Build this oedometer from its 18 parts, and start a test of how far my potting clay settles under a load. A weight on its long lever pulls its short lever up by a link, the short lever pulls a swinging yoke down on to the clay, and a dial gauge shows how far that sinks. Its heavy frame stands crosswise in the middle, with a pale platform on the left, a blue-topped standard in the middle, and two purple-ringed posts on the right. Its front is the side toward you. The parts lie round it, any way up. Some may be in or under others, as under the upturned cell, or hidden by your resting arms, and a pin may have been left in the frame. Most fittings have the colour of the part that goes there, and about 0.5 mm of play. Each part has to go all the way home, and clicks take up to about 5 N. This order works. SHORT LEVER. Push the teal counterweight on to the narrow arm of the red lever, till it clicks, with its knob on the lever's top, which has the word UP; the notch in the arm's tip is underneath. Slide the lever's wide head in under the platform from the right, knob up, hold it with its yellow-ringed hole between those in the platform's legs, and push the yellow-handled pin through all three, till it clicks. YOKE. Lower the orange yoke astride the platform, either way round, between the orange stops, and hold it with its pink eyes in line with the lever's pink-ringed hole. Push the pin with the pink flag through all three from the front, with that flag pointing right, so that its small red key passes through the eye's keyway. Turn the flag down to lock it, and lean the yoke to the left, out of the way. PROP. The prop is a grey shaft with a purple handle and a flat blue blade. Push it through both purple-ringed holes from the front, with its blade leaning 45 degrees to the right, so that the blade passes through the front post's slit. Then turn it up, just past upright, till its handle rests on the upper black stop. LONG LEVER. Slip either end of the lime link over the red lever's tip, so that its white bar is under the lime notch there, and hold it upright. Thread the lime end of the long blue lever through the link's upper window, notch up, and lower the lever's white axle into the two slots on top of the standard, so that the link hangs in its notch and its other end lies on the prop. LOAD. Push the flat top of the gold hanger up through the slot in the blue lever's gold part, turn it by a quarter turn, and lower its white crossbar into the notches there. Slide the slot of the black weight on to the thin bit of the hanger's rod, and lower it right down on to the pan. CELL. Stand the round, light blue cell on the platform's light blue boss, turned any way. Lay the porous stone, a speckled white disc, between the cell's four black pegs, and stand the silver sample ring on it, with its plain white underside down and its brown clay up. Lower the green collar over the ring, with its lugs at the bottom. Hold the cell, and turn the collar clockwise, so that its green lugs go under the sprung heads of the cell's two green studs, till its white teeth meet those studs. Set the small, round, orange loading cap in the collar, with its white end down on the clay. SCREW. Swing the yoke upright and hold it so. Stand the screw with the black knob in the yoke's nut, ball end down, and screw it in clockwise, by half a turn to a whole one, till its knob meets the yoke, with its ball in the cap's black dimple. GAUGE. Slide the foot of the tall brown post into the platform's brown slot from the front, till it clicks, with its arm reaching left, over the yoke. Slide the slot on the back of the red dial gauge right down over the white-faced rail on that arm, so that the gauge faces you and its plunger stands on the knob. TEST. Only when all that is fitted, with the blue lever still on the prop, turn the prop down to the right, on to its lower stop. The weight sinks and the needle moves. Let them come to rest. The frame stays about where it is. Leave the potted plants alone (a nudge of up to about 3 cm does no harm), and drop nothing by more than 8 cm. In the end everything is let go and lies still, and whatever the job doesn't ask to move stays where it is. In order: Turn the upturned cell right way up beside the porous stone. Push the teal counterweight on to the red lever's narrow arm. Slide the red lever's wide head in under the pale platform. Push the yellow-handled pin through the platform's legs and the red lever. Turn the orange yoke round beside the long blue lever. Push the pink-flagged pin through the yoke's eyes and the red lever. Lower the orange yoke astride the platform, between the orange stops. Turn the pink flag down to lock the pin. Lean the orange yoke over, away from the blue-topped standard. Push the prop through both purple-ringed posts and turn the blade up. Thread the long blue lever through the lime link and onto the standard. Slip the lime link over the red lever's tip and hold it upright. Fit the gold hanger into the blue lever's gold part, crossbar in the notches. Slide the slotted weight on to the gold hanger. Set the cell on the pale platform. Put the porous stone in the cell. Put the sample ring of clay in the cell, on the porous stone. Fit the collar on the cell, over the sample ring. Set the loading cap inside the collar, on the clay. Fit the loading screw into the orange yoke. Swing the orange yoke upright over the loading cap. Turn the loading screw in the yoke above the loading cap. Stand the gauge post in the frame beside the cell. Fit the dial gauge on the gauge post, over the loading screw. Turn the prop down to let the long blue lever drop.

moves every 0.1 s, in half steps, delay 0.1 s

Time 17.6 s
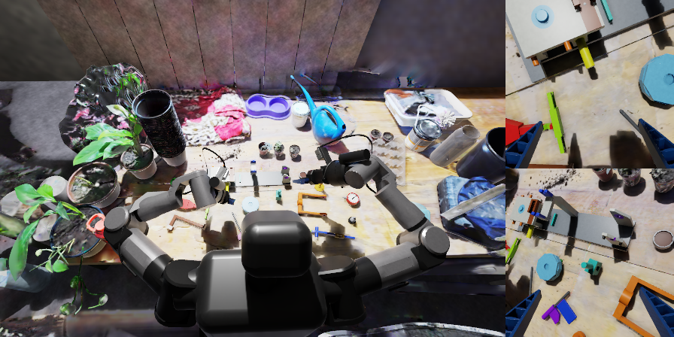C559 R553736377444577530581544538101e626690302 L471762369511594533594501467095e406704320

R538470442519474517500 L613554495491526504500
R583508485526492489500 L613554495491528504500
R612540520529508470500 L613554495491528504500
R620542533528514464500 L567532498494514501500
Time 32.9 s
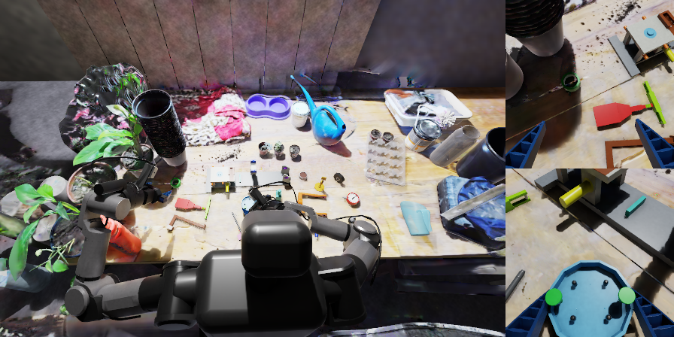C559 R499784372446569548566500575078e598733316 L411739369525576560593499462089e387712271

R502502500500500500515
R502502500500500500512
hold
hold
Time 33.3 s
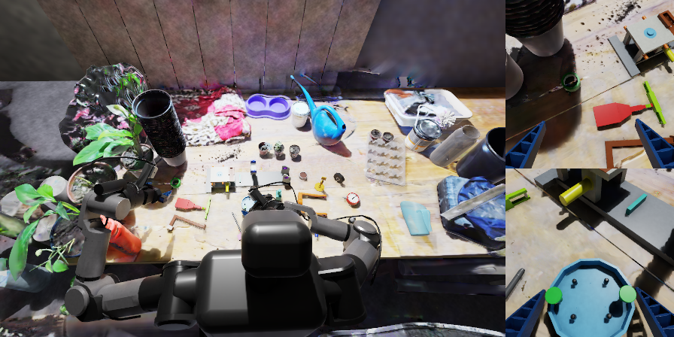C559 R499784372446569548566500575091e598733316 L411739369525576560593499462089e387712271

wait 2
R504492497
R509488494
R516480487
R519476482
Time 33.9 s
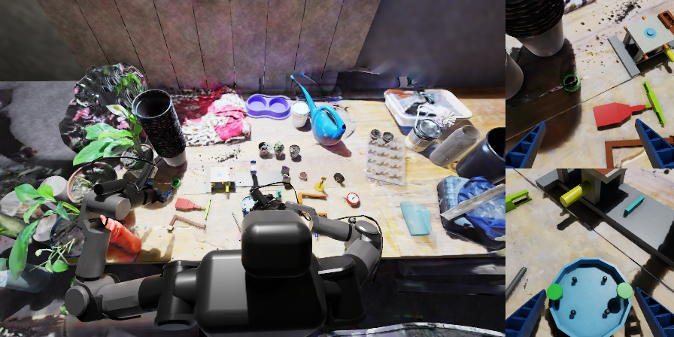C559 R500782371446569548566500575091e600732316 L411739369525576560593499462089e387712271

R524468477
R529462472
R546470494512512518500
R558482516521524535500
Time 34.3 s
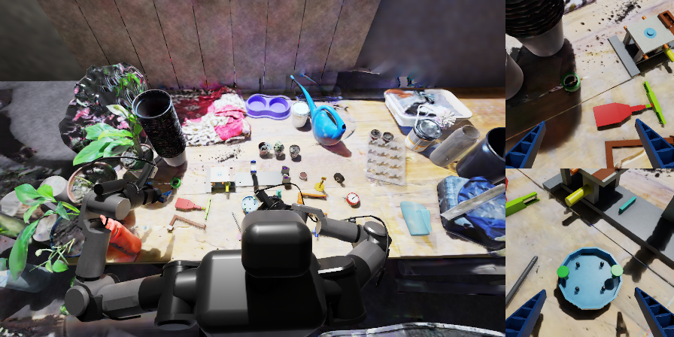C559 R506775368444566551567501574091e606730311 L411739369525576560593499462089e387712271

R574504513520534533460
R574502513522538531460
R573500509521542525460
R578502514521548516471
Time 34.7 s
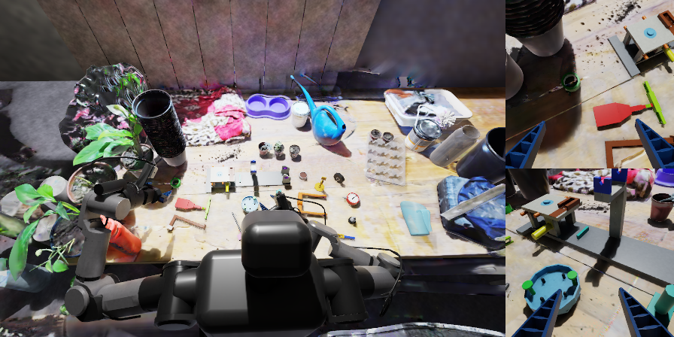C559 R519771373446540574582505556052e610738285 L411739369525576560593499462089e387712271

R579500518521550506484
R581502518519552494495
R547502510508530497500
R512506500498508502500
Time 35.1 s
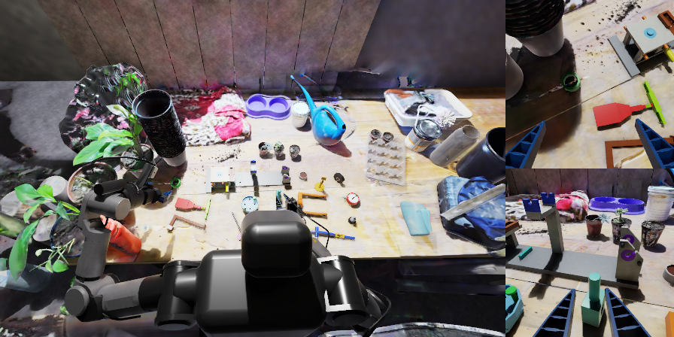C559 R534770377474525593596499527030e596749262 L411739369525576560593499462089e387712271

hold
hold
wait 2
R493502520
R489506541
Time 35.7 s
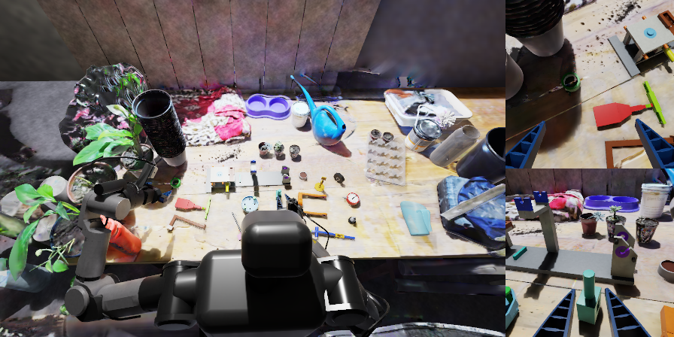C559 R535771377475526593597500525030e594750261 L411739369525576560593499462089e387712271

R487504539
R489502527
R492500512500500500469
R495498505500500500469
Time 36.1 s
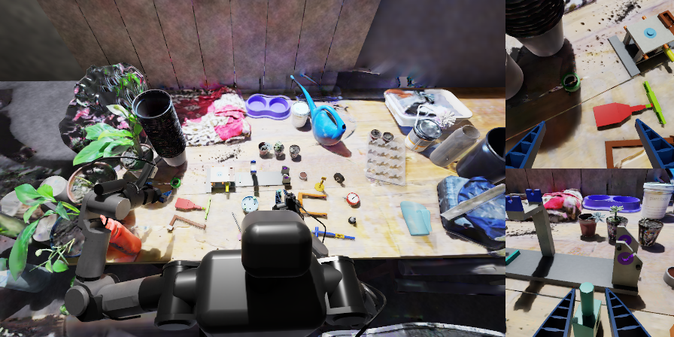C559 R534772383476526594597499525023e593752267 L411739369525576560593499462089e387712271

R496498501500500500484
R496498501500500500486
R496498501500500500486
R496498501500500502486
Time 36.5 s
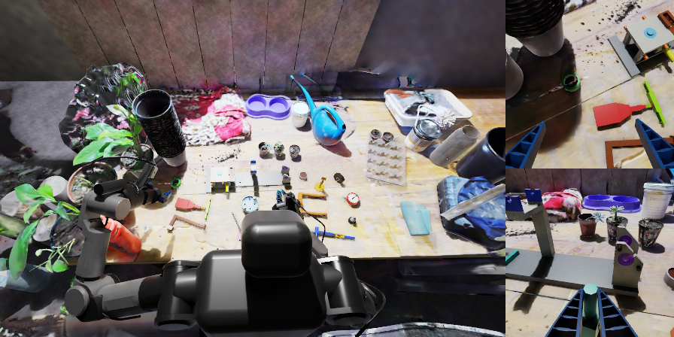C559 R534772384476526594597499525014e593752267 L411739369525576560593499462089e387712271

R498492500
R498488500
R500472500
R498460500
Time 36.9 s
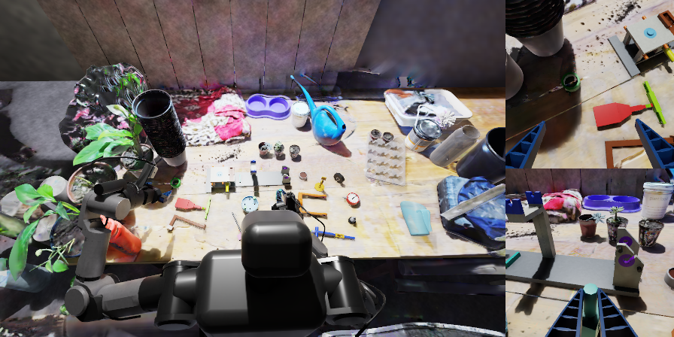C559 R534771383476526593597500525014e593752268 L411739369525576560593499462089e387712271

R498448502
R498440502
R498460502
R498482502
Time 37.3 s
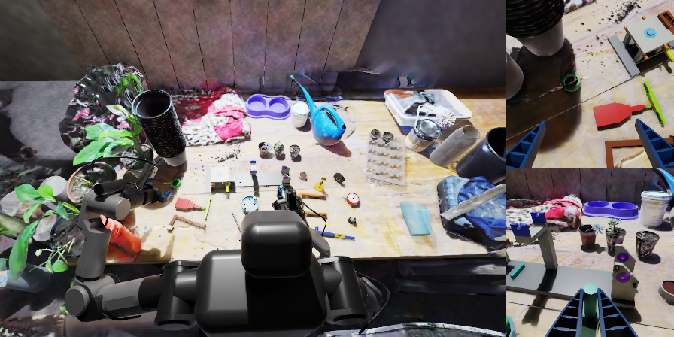C559 R533762383476526593597500525014e596751272 L411739369525576560593499462089e387712271

hold
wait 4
L495476483485490484500
L490452467471480467500
L490436479469474465500
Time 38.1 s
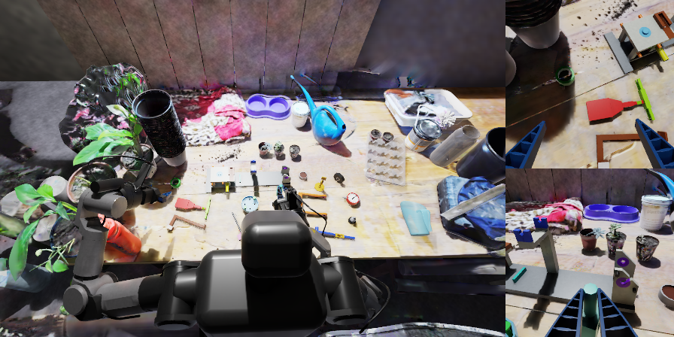C559 R533761384476526594597500525014e596750272 L411737366529579555594488468089e386709272

L498440488468472467500
L515462516466472472500
L528482540463472474500
L528516542460470479472
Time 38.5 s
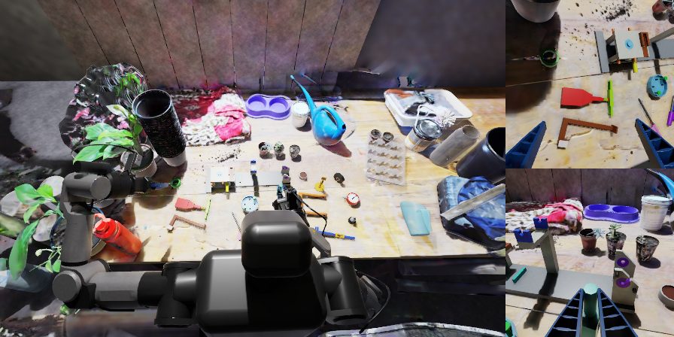C559 R533761384476526594597500525014e596750272 L413728366539583541591460494089e385697280

L523538536460468483472
L520558519461468485485
L514568508461468487500
L508574501460464491500
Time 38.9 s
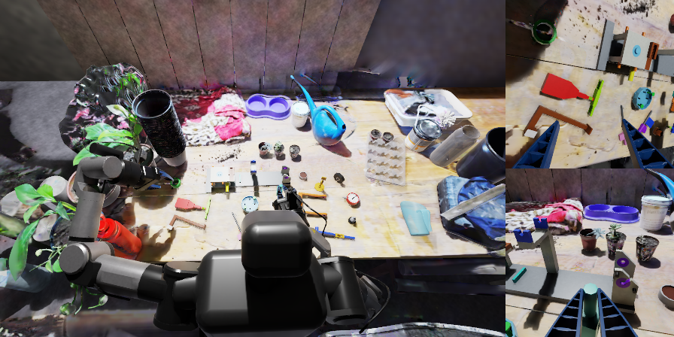C559 R533761384476526594597500525014e596750272 L417737372542587525583452530062e388692293

L508574499460462495500
L508572497461462499500
L508572497462462501500
L508572497464460505500
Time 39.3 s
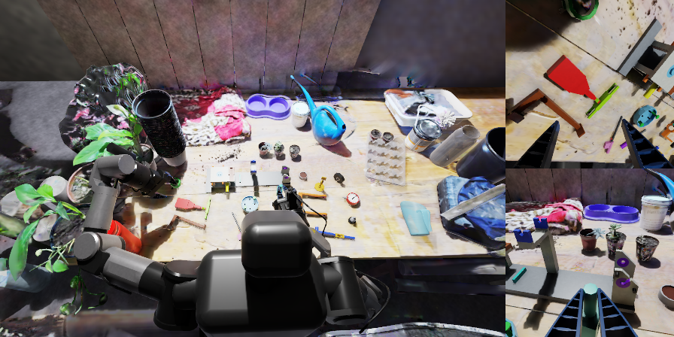C559 R533761384476526594597500525014e596750272 L419753371539591511567464565062e391698301

L506574497467458508500e517514527
L506572497469458510500e515512526
L504570497470456512500
L506570499474456515500
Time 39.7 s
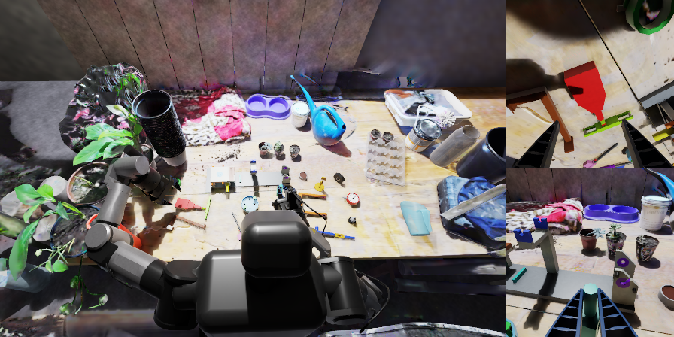C559 R533761384476526594597500525014e596750272 L420768371532595499543486589062e394702307

L506570499477456517500
L504540497487476508500
L500510500496494501500
L496498503
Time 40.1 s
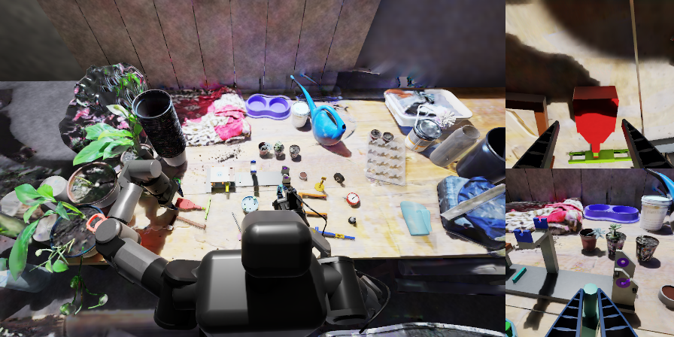C559 R533761384476526594597500525014e596750272 L421779370525597493521501598062e398706311

hold
hold
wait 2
L507512505
L516526509
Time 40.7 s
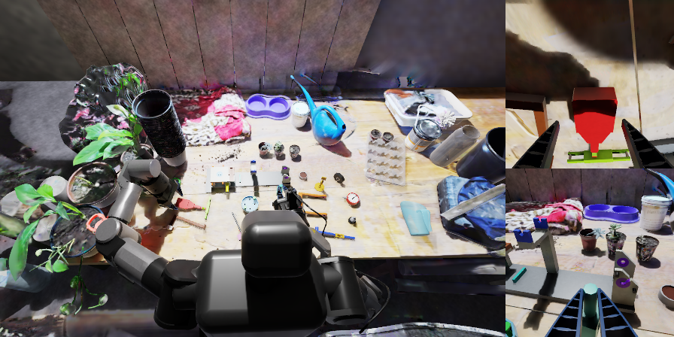C559 R533761384476526594597500525014e596750272 L421779371525597493521502598062e398707311

L515530505
L510528500
L504524499
L504520497
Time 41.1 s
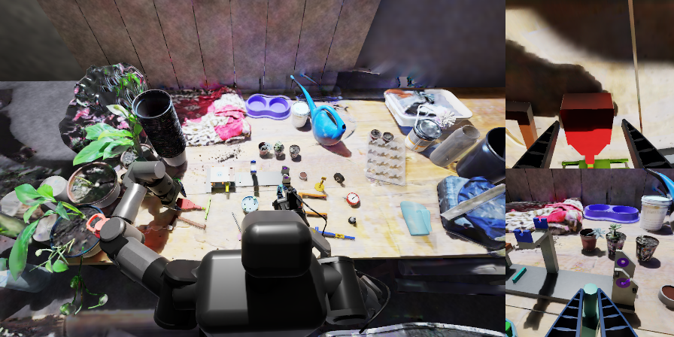C559 R533761384476526594597500525014e596750272 L423784372525596493521501598062e400709312

L502510498502500500460
L500504498500500500460
L498500500500500500460
L498500502500500500460
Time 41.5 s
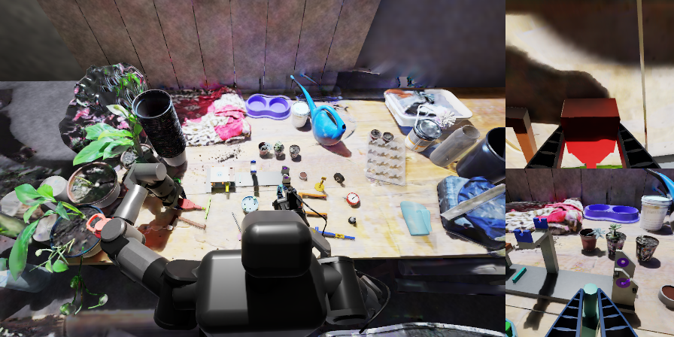C559 R533761384476526594597500525014e596750272 L424786371526596493521501598046e400710312

L500500502500500500460
L500500500500500500460
L500494500
L500490500
L500474502
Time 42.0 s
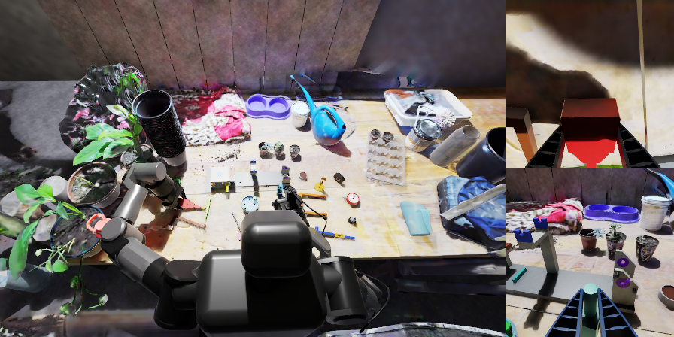C559 R533761384476526594597500525014e596750272 L424786371526596493521502598046e400710312

L500462502
L499450504
L498444502
L501464504
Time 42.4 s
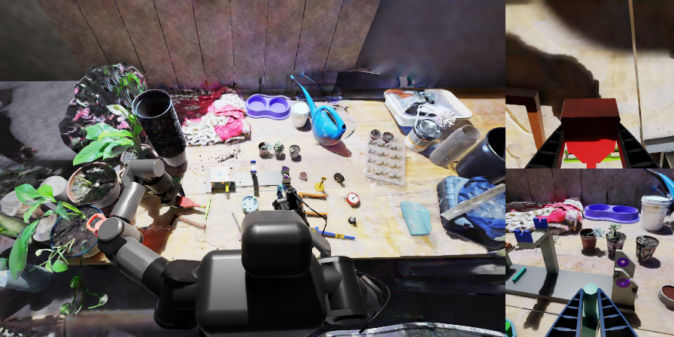C559 R533761384476526594597500525014e596750272 L424778371526596493521502598046e399707312

L500488502
hold
hold
hold
